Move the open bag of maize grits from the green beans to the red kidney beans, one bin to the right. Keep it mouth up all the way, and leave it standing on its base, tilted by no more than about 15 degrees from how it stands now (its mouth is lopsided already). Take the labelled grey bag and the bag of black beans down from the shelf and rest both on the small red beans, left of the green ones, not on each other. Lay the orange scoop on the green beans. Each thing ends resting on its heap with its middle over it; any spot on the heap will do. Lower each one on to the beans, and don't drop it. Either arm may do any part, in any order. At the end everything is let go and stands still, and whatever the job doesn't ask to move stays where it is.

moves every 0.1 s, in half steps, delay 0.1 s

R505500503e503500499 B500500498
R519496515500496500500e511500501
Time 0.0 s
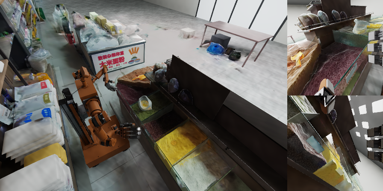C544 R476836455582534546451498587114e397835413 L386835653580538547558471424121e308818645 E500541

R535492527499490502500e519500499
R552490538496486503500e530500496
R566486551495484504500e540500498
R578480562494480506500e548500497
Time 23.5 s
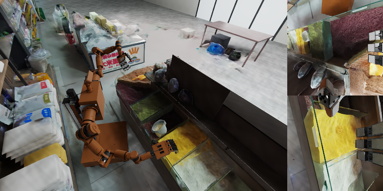C544 R549825395505596529413490549081e417826378 L450761674573529438454588487121e356720668 E500541

B505491477
B505492477
B505492478
B505492478
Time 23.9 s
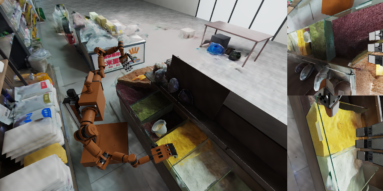C544 R547825386506596529415490552081e413826374 L459761668571529436453588488121e364720666 E500541

B505492477
B505491477
B505491477
B505491477
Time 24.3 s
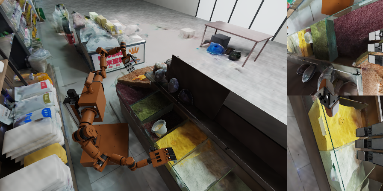C544 R544825377507596529417490555081e410826370 L467761662568529433453588490121e372720664 E500541

B505492477
B505492477
B505492477
B506492477
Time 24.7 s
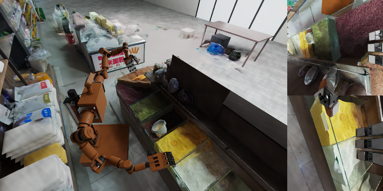C544 R541825368508596528420490558081e407826367 L475761656565529430452588492121e380720662 E500541

B506492477
B506492477
B505492477
B505492477
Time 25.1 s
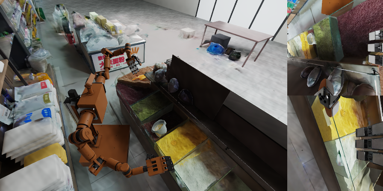C544 R537825359509596528422490562081e403826363 L483761650563529428452588494121e388720659 E500541

B505491477
B505491477
B505491477
B504491477
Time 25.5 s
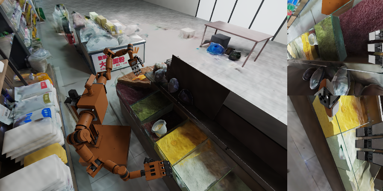C544 R533825350510596528424490565081e400826360 L490761643560529425452588496121e396720656 E500541

B504491477
B504491477
B504491477
B504491478
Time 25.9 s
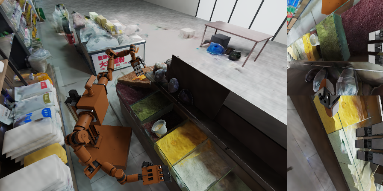C544 R529825342511596527427490568081e396826356 L498761636557529423452588498121e404720653 E500541

B504491478
B504491477
B504491477
B504491477
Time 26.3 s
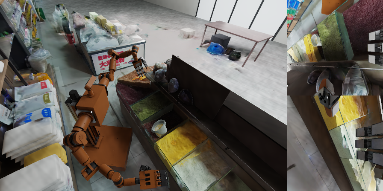C544 R525825334512596527430490570081e392826353 L504761629554529421452588500121e412720649 E500541

B504491477
B503493483
B502495489
B501497493
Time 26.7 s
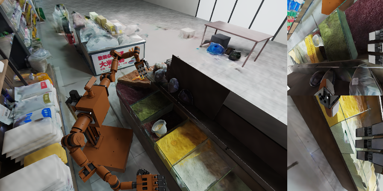C544 R520825326513596526432490573081e389826351 L511761622551529419452588501121e419720646 E500541

hold
hold
hold
hold
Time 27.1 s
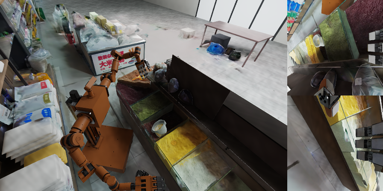C544 R519825324514596526433490574081e387826350 L513761620550529418452588502121e421720645 E503541

hold
E753484
E753484
E706494
E636499
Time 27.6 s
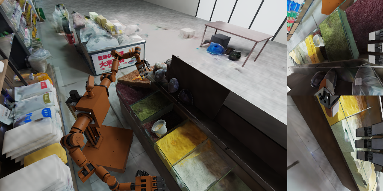C544 R519825324514596526433490574081e387826350 L513761620550529418452588502121e421720645 E527538

E564499
E515499
hold
hold
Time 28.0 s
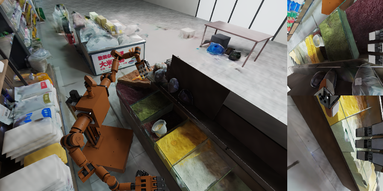C544 R519825324514596526433490574081e387826350 L513761620550529418452588502121e421720645 E550538

L505500504503500500500e504498498
L518508518513502500500e511498496
L537516537525504498500e522500493
L551520551534506497500e531504492
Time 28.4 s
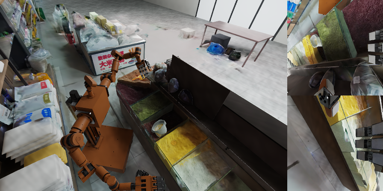C544 R519824324514596526433490574081e387826350 L515762623549535420452587509121e423720644 E550538

L558522558541508498500e539506488
L566522559547510498500e543510487
L567520557550514500500e544516485
L563516549548516502500e543518487
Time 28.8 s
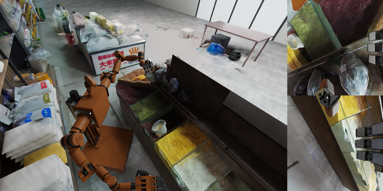C544 R519824324514596526433490574081e387826350 L528767635544558431455580539121e431722641 E550538

L558512539544514501500e539520488
L549512529538512501500e533520489
L537506518528510501500e525516492
L522504511517506502500e514510496
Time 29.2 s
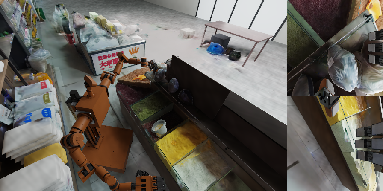C544 R519824324514596526433490574081e387826350 L540769642537577448460564566121e438726639 E550538

L507502504507502501500e505502497
hold
hold
hold
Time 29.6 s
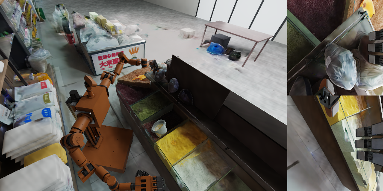C544 R518824324514596526433490574081e387826350 L542770643536580451461560570121e440727638 E550538

hold
L504510495497498497487
L508520494495498496487
L506526492495498496500
L506526492495496496500
L506526492497496497500
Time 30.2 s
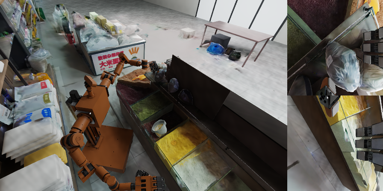C544 R519824324514596526433490574081e387826350 L543773641539577450462563568108e441729638 E550538

L508526491498496496500
L508526491497496495500
L505520494
L505518494
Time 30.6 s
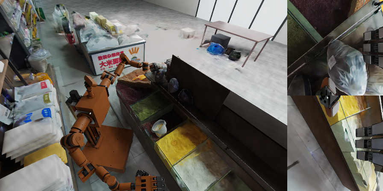C544 R519824324514596526433490574081e387826350 L545779640543575449463566565108e444731637 E550538

L509522492
L511526491
L509524489
L509524489
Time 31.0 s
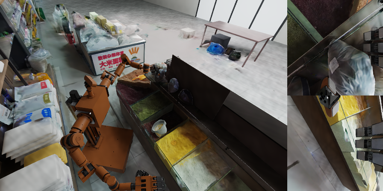C544 R519824324514596526433490574081e387826350 L547784638543575449462566565108e446732635 E550538

L509524489
L509524489
L506520492
L505508504499500502470
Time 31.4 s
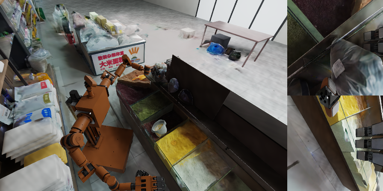C544 R519824324514596526433490574081e387826350 L548788636543575449462566565108e449733634 E550538

L505500515500500500470
L506500521500500500476
L508498525500500500481
L503500521500500500490
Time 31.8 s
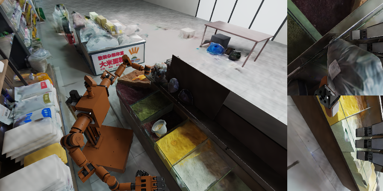C544 R519824324514596526433490574081e387826350 L551789639544574449463567565066e449734634 E550538

L500500500 B500500500
L500500500 B500500500
L499498507
hold
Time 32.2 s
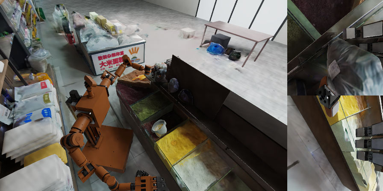C544 R518824324514596526433490574081e387826350 L551790639544574449463567565061e449734634 E550538

hold
hold
L502490501
L503480503
L503472503500500500491
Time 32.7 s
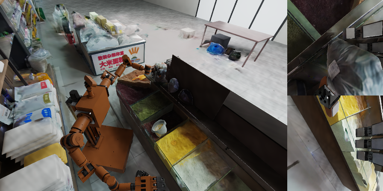C544 R518824324514596526433490574081e387826350 L551789640542575448462566565061e449734634 E550538

L504468501500500497491
L506466502
L506468502
L504474501
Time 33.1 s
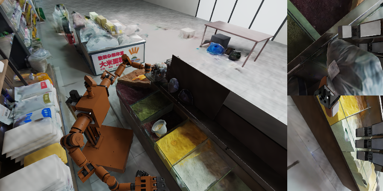C544 R518824324514596526433490574081e387826350 L551784641541575449461566565055e448732634 E550538

L503474500
L503468500
L503466500
L503466500
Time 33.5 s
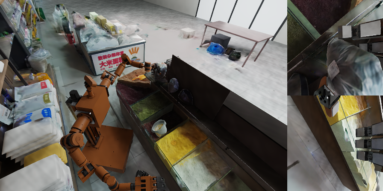C544 R518824324514596526433490574081e387826350 L551779641541575449461565565055e448730634 E550538

L503466500
L504466501
L504474501
L503486500
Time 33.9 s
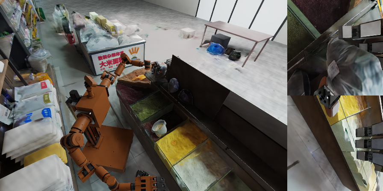C544 R518824324514596526433490574081e387826350 L551774641541575449461566565055e447728633 E550538

L501494498
L503496500
L503494500
L503494500
L503494500
L503496500
hold
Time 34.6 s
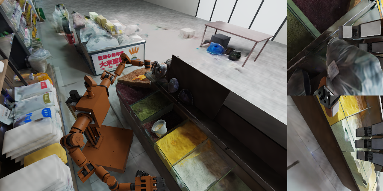C544 R518824324514596526433490574081e387826350 L551773641542575449462566565054e447727633 E550538

hold
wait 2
L495498503499498502500e497496500
L477494512496494502500e488488505
L454492524494488500500e471478512
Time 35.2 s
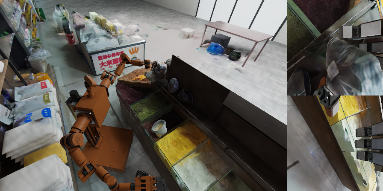C544 R518824323514596526433490574081e387826350 L551772641542574448461566564054e446726634 E550538

L433492532492484501500e459472518
L412496538486480504500e447470523
L397504538483476504500e440472525
L385512531482474506500e434476525
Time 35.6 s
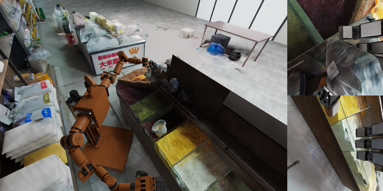C544 R518824323514596526434490574081e387826350 L535772648548571449452570553054e437721637 E550538

L374522522478474510500e430484524
L372530509475474511500e428492526
L375538496475476511500e431498523
L384538485477480512500e436504519
